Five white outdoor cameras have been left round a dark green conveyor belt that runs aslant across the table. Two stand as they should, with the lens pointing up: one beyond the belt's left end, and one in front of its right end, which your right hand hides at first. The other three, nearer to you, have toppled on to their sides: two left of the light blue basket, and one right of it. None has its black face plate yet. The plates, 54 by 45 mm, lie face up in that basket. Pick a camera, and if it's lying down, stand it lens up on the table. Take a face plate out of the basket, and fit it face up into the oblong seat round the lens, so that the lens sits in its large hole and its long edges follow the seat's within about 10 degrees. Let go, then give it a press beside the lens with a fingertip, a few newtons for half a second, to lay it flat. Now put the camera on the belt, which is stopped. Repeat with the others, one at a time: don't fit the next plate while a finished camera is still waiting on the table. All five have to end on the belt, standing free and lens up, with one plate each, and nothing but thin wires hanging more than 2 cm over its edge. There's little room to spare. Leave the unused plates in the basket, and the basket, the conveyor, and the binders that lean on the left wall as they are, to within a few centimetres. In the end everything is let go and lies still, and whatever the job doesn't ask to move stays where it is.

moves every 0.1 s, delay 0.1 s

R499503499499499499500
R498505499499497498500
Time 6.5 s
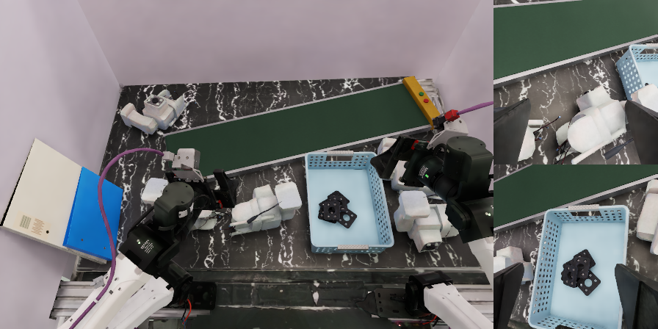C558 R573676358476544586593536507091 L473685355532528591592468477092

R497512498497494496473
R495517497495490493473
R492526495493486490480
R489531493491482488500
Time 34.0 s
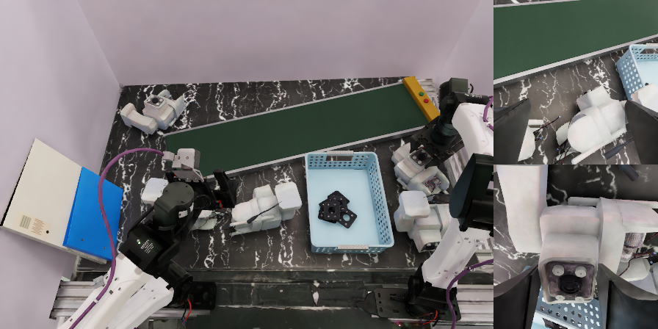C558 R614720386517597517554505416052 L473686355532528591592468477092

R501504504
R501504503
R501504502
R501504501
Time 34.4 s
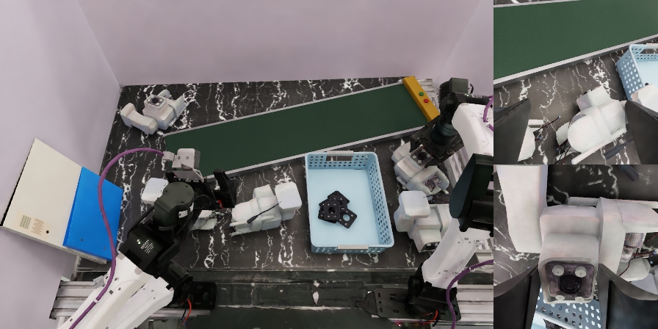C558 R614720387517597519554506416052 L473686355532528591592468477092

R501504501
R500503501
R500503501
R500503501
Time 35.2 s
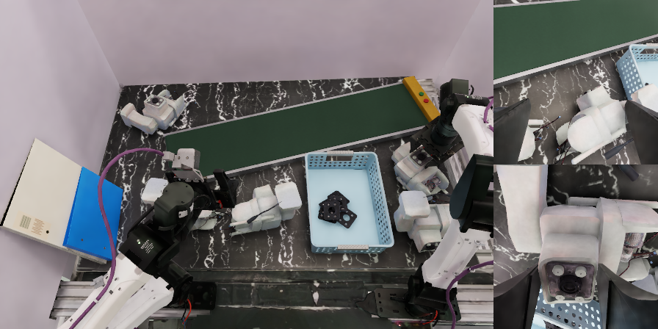C558 R614720387517597519554507416052 L473686355532528591592468477092

R500502502
R500502501
R500502501
R500502501500499500526
R500502501500499500526
R500502501500500500525
R499501497
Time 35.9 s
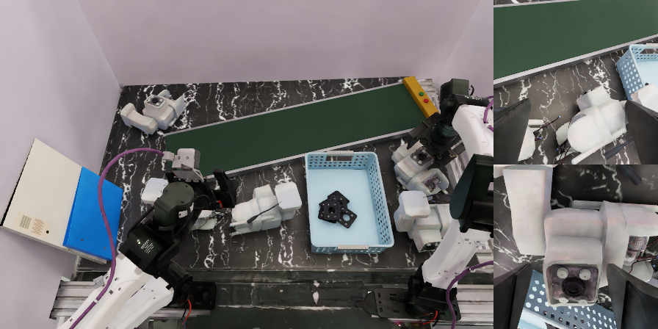C558 R615720388517596522555509417076 L473686355532528591592468477092

R499502494496500501500
R499502493496500501500
R499502493496500501500
R499498494496500501500
R499494495
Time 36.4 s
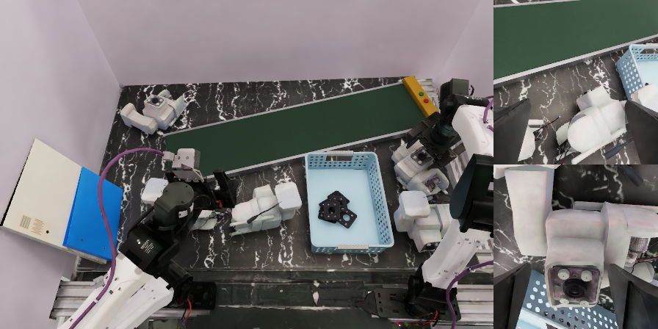C558 R614720388517596521555509417077 L473686355532528591592468477092

R498485497
R498476499501499500500
R495471498502495499500
R491469496503491499500
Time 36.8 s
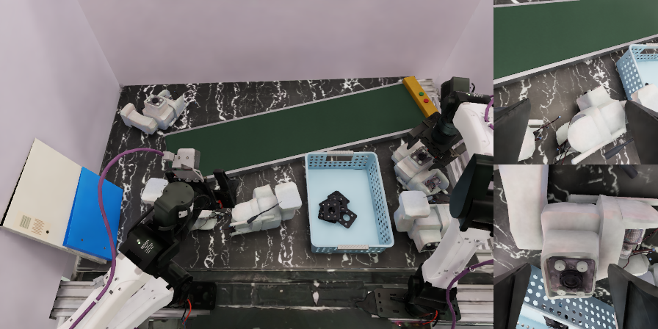C558 R614718387516597518555507416077 L473686355532528591592468477092

R485470492504485498500
R480470491507480498500
R476472491509475497500
R471479489509472498500
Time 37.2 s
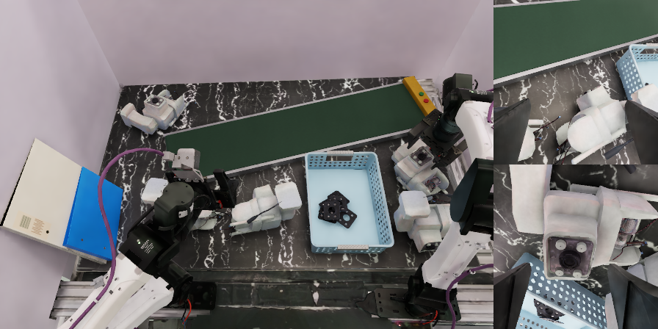C558 R612713384515597521563507423077 L473686355532528591592468477092

R471486491509470497500
R472489494510470498500
R473490495511469497500
R473488497513469498500
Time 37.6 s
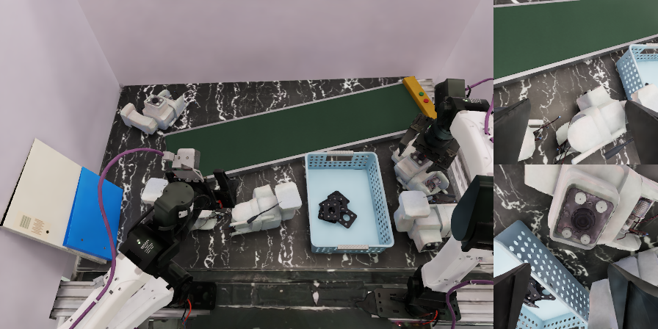C558 R604711379509596527581509442077 L473686355532528591592468477092

R473488498513469497487
R472488498513468498487
R472490498513468498490
R471491497513468498500
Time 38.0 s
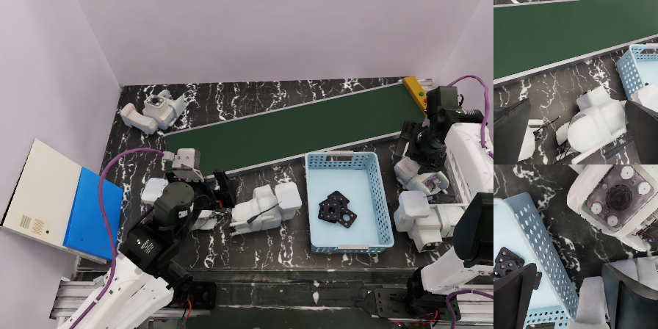C558 R597710375502594534594510467065 L473686355532528591592468477092

R471491497513469498500
R471491498513468498500
R471491498513468499500
R471493498513468499500
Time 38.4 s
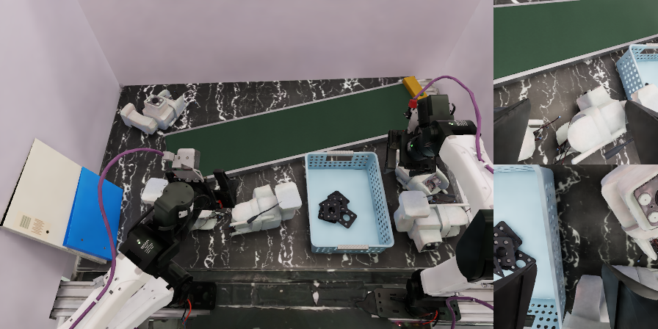C558 R589710371493592539599510495065 L473686355532528591592468477092

R470493497513468499500
R469494497513468499500
R468494496513468500500
R469494496513468500500
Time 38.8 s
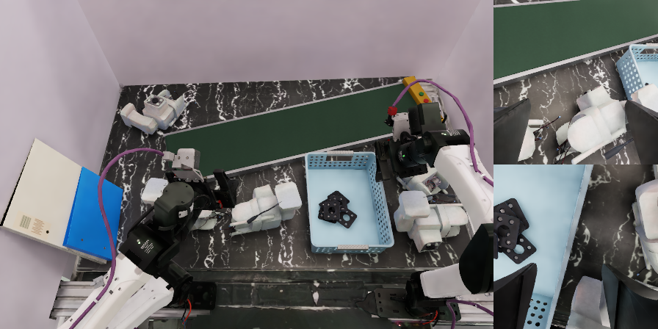C558 R582711367482590541597508523065 L473686355532528591592468477092

R469495496513468500500
R468495496513468500500
R468496495513468500500
R468496494512468501500
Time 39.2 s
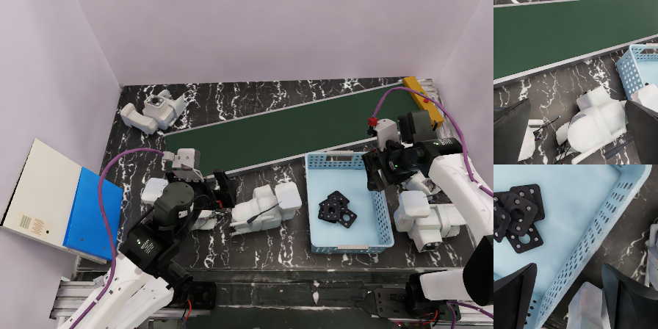C558 R575712363472588539586505550065 L473686355532528591592468477092

R468496494512468501500
R468497494512468501500
R467498493512468502500
R467498493512468502500
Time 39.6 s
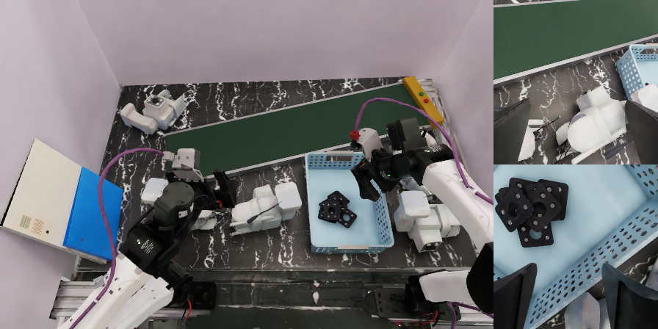C558 R568714360463586535569500572065 L473686355532528591592468477092

R467498493512468502500
R466498493512468502500
R466500492512468502500
R467500491511469503500
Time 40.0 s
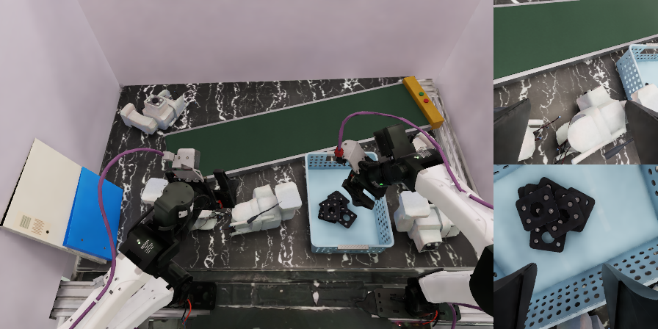C558 R562716357456585529549496587065 L473686355532528591592468477092

R475498494510477503500
R477500496509480504500
R480502497508482504500
R480503497507483504500
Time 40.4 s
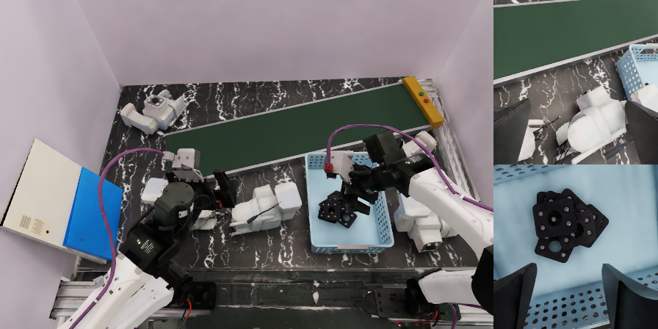C558 R556718354451584522526490596065 L473686355532528591592468477092

R481503497506485504500
R482504498505488504500
R484506499504490504500
R486505499503492504500
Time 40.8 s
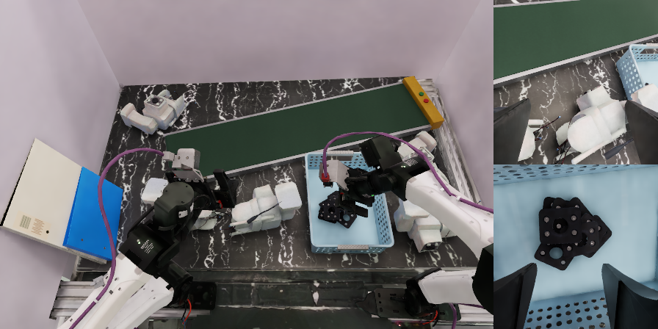C558 R554720353449584520516486598065 L473686355532528591592468477092

R487506500503493504500
R488506500502495504500
R488504500502495504500
R489502500502496504500
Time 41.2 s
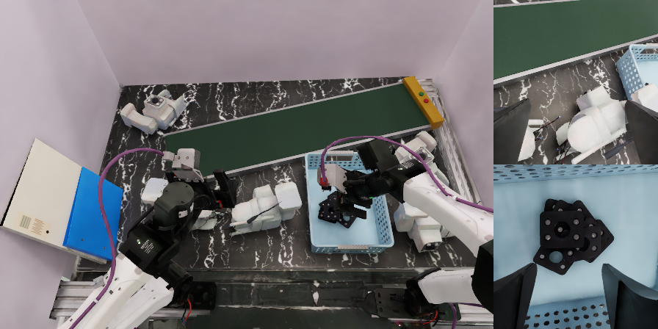C558 R553722353448584519512486598065 L473686355532528591592468477092

R489499500502496504500
R490498500502496504500
R490498499502496504500
R490498500502497504500
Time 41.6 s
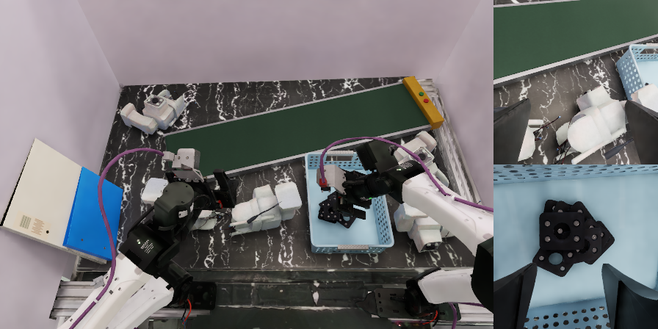C558 R553723353448583519512485598065 L473686355532528591592468477092

R491498499501497504500
R494498500501498503500
R496498500
hold
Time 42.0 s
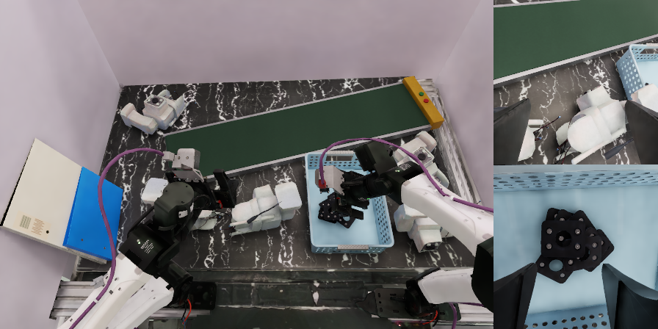C558 R550723353445582518509485598065 L473686355532528591592468477092

hold
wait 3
R497504499500501498500
R492508499500501496500
R489515499500501494500
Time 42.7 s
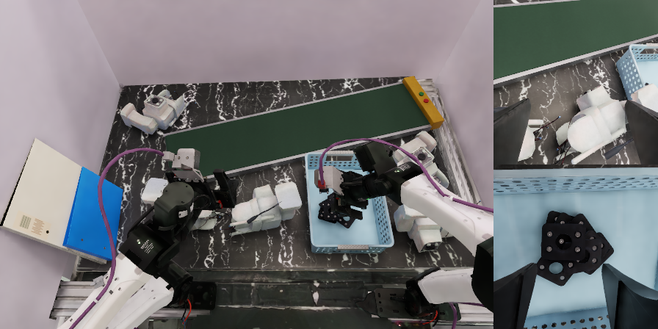C558 R549723352444581518508484598065 L473686355532528591592468477092

R490519502499503492500
R494522504499505492500
R498519506500506493500
R502516507501506494500
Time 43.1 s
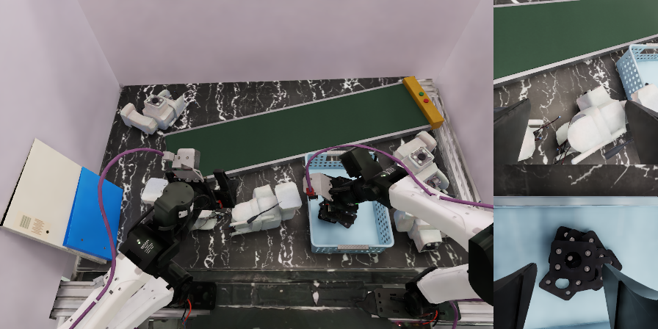C558 R544727350447584515504485599065 L473686355532528591592468477092

R504514508501506496500
R505514507501505496500
R505515506500505496500
R505513506501504497500
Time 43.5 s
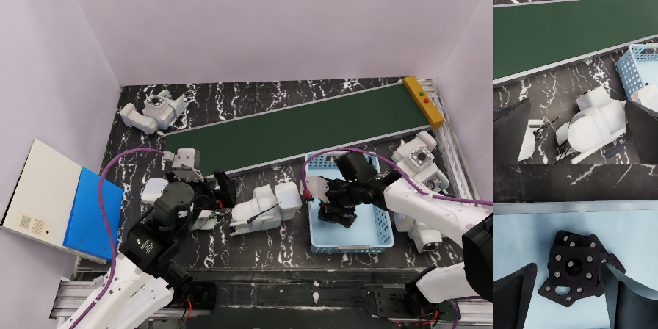C558 R544730351449584516506485599065 L473686355532528591592468477092

R505511506501504497500
R506511505501504497500
R505508506501504497500
R505507506500503497500
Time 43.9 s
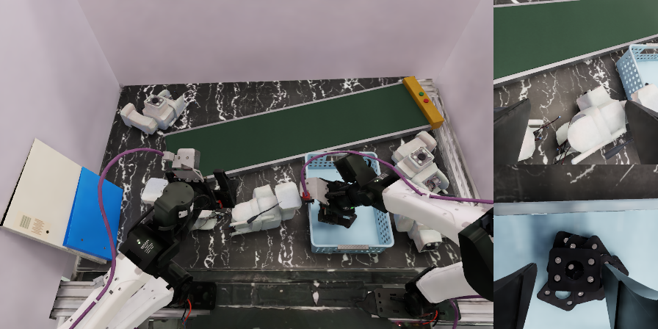C558 R544732351449584517506484599065 L473686355532528591592468477092

R505505506500503497500
R505505505500503497500
R505504505500503497500
R505503505500503497500
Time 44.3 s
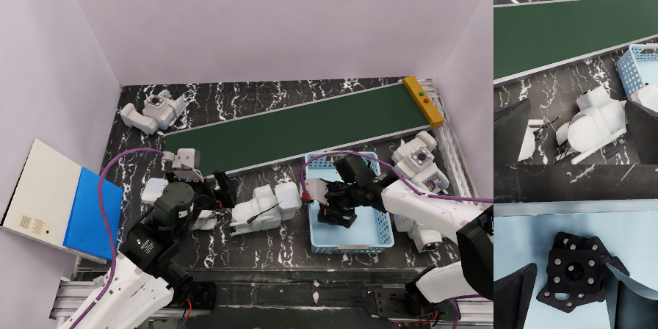C558 R544733351449585516506485599065 L473686355532528591592468477092

R505503505500503497500
R503501504501503498500
R501499503
R500498502
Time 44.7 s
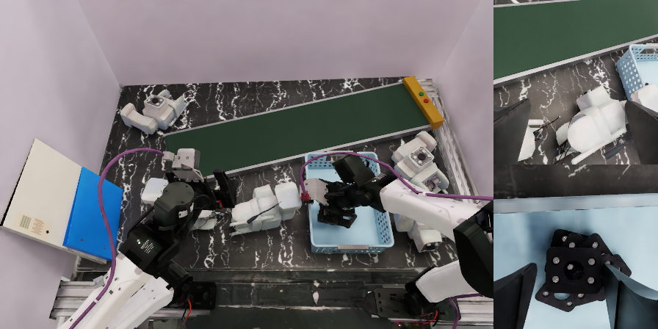C558 R545735351452586517507485599065 L473686355532528591592468477092

R499498502
R499498502
R498498501
R499498501
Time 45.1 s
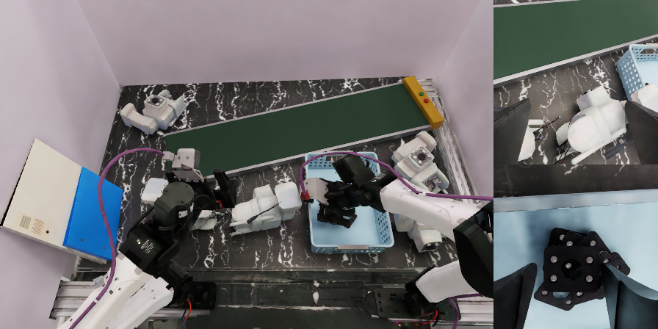C558 R545735352453586518509484598065 L473686355532528591592468477092

R499498501
R499498501
R499498500
R499498500
R499498500
R499498501
R499498500
R499498501
R499498500
R499498500500499501481
R499498500500499501481
R499498500500499501486
R499499500500499501493
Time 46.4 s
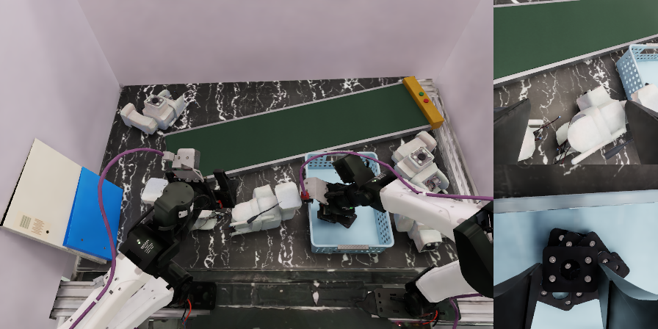C558 R545734352453586518509484598053 L473686355532528591592468477092

R499499499500499501493
R499499499500499501493
hold
hold
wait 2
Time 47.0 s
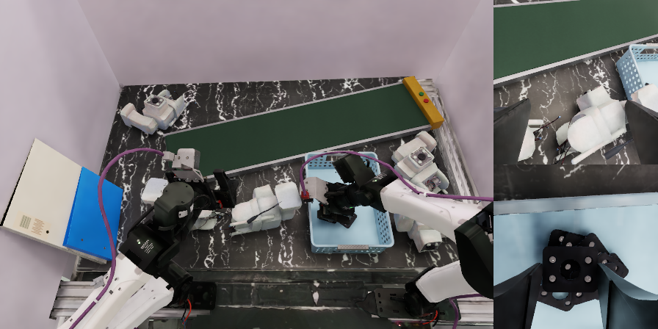C558 R545734352452586518509484598053 L473686355532528591592468477092

hold
R500498501
R500495501
R499487504
R500480505
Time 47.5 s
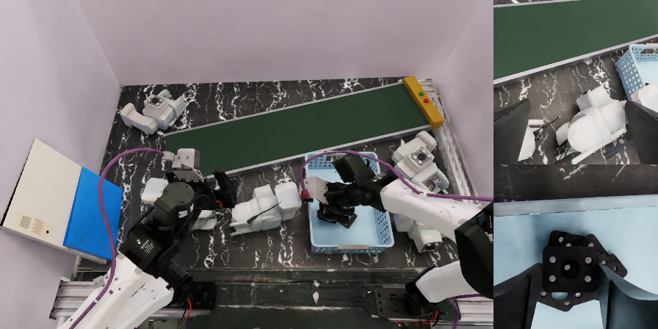C558 R545733352451585518508484598053 L473686355532528591592468477092

R508471507499504500490
R516466507498506501490
R533464508497511502504
R543464508497514504500
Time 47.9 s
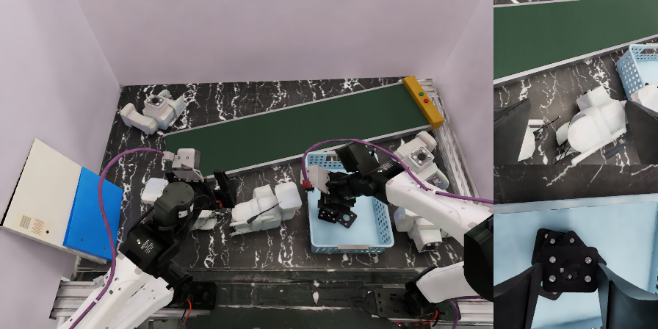C558 R545723357449583523512481597053 L473686355532528591592468477092

R548471505496515504500
R546478502495514505490
R542482501495513505490
R528491498495508504504
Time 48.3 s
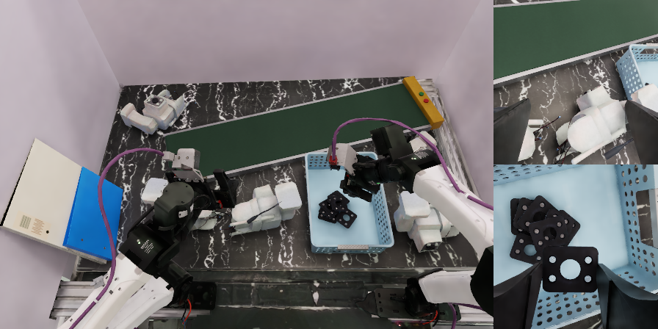C558 R559712362449580533529481594053 L473686355532528591592468477092

R528491499496508505500
R530490501496509505500
R537486505497512507490
R530488504498510505490
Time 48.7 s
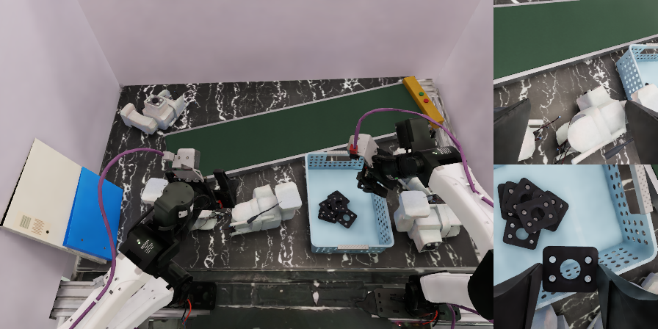C558 R569709364449578537541484590053 L473686355532528591592468477092

R528491503498509506504
R529493502497509507500
R537492505497512508500
R530495505497510506490
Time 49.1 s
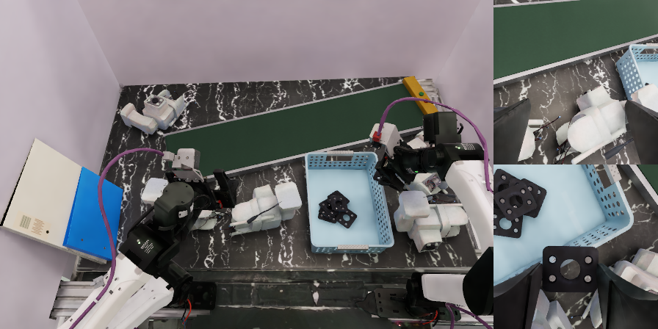C558 R578705366450575543550485585053 L473686355532528591592468477092

R527500505497509507490
R527504505496509508504
R536504507496512509500
R545504510497515509500
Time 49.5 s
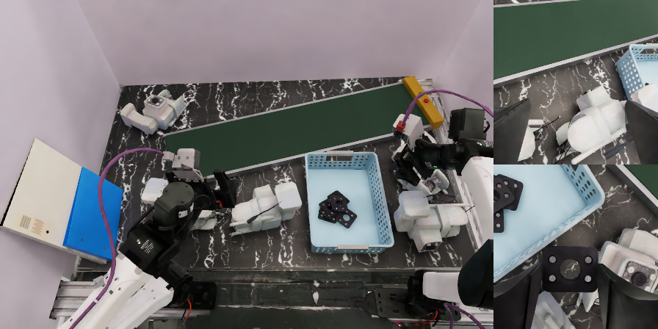C558 R590702369453571551563487577053 L473686355532528591592468477092

R542506510497514509490
R535507509497512509490
R525506508498508508504
R520505509499507507500
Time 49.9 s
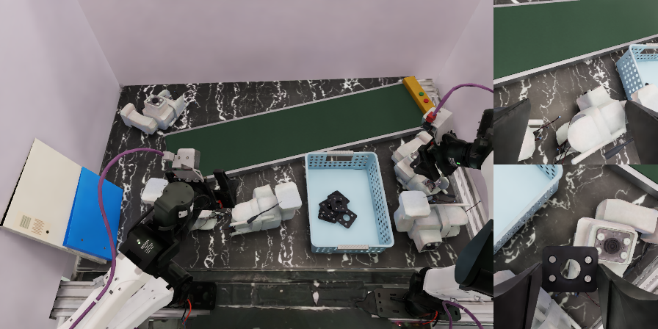C558 R604703372457569558575492566053 L473686355532528591592468477092

R517505509500506507500
R517505509500506506490
R516506508499506506490
R514505507499506505504
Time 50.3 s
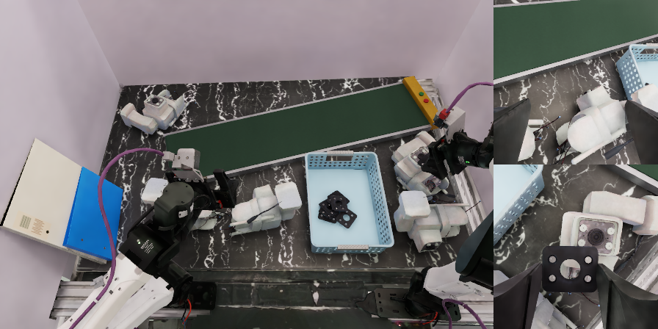C558 R610703374458568560579494561053 L473686355532528591592468477092

R510504506499505505500
R509505505499504505500
R509505505499504505490
R510506506499505505490
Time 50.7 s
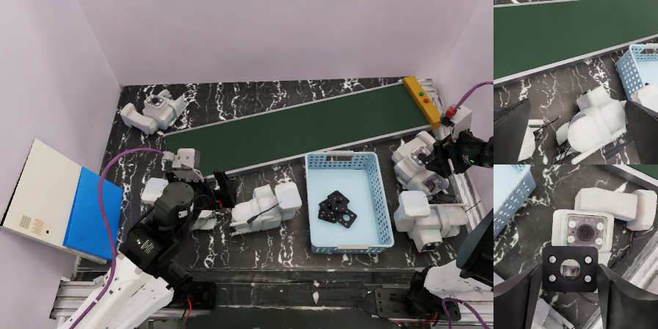C558 R613704375459567562581495558053 L473686355532528591592468477092

R510506506499505505504
R507505505499504504500
R505505504498503504500
R503505503498502504490
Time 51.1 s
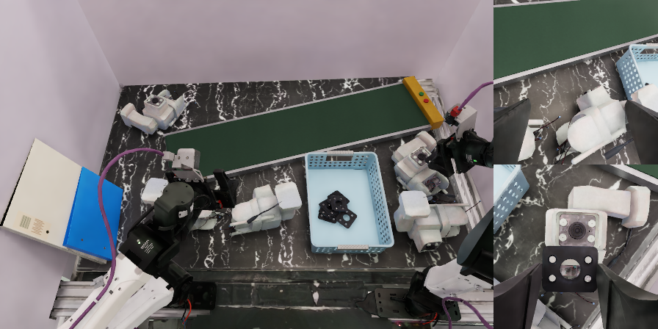C558 R615704375460566564583496556053 L473686355532528591592468477092

R502505502498502504490
R502505502498502504504
R502505501498502504500
R502505501498501503500
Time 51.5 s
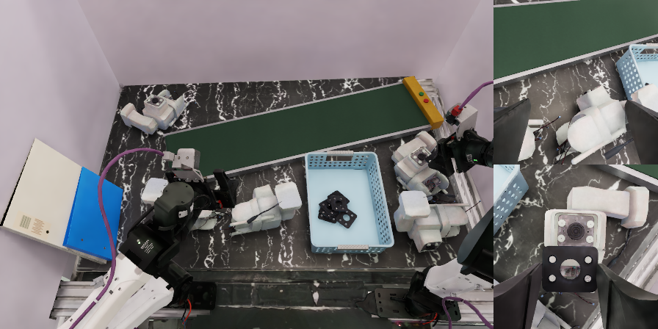C558 R615704376460566564583497555053 L473686355532528591592468477092

R501503501499501502490
hold
R499499500501500500504
hold
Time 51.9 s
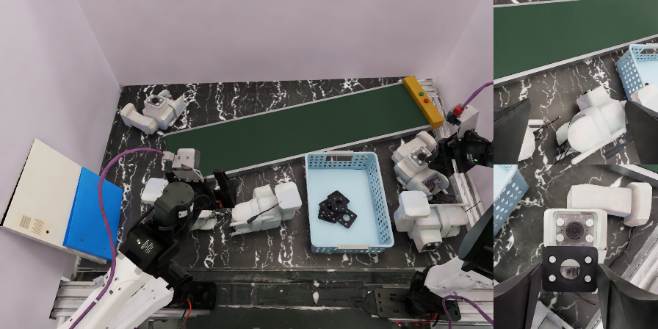C558 R615706376459566563584500554053 L473686355532528591592468477092

hold
R500499499500500500490
hold
R499500499500500500504
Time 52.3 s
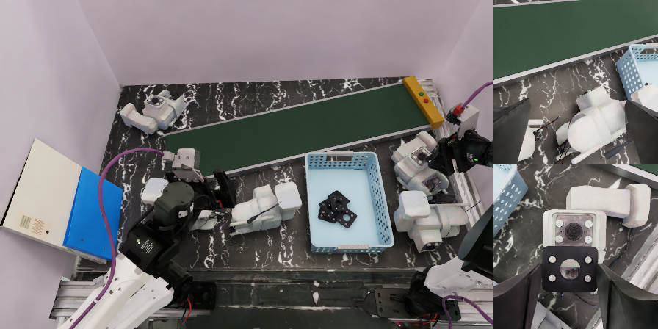C558 R616705376459565564584500554053 L473686355532528591592468477092

R497501503
R494503508
R490505514500500500490
R489507518
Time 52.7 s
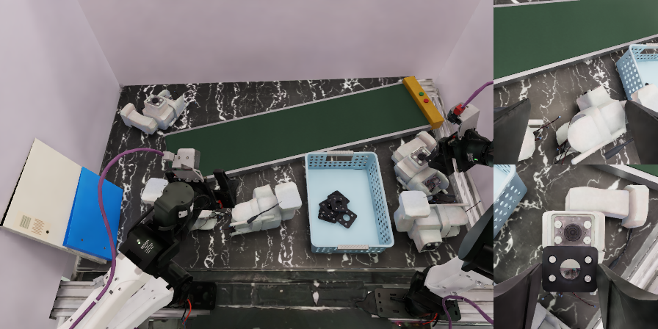C558 R616705377459565565584499554053 L473686355532528591592468477092

R488510519499500500504
R492513517
R497512512
R499512509498502498490
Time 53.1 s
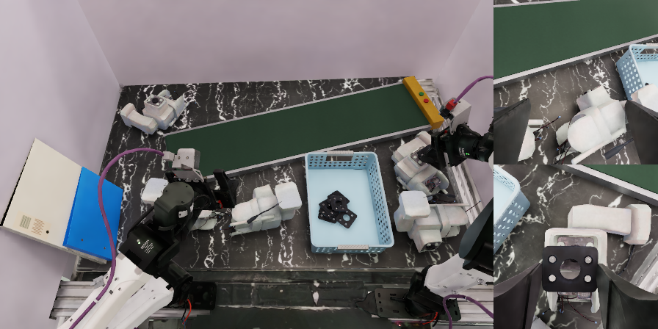C558 R612705382457563565583500555053 L473686355532528591592468477092

R500513507498502498490
R499515507498502498504
R498518507497502498500
R499519504496502498500
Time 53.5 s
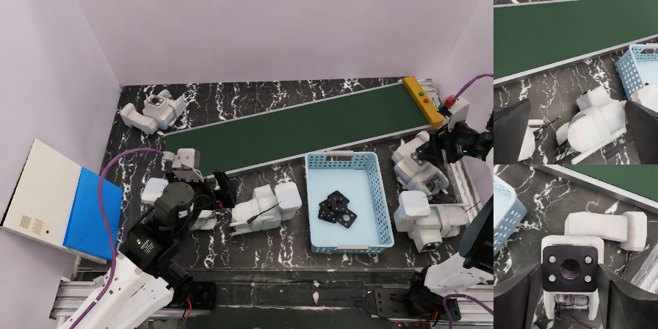C558 R611705384457561566584499555053 L473686355532528591592468477092

R500519502496502498490
R501520500496502498490
R501519499496502498504
R501517498496501498500
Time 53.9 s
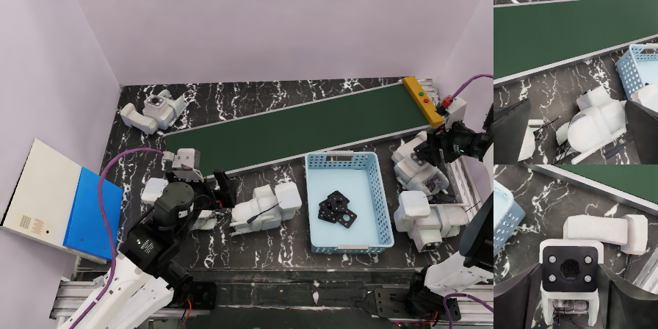C558 R611707386457561567584499554053 L473686355532528591592468477092

R501515499496501498500
R501515498496501498490
R501515498496501498490
R501514498496501498504
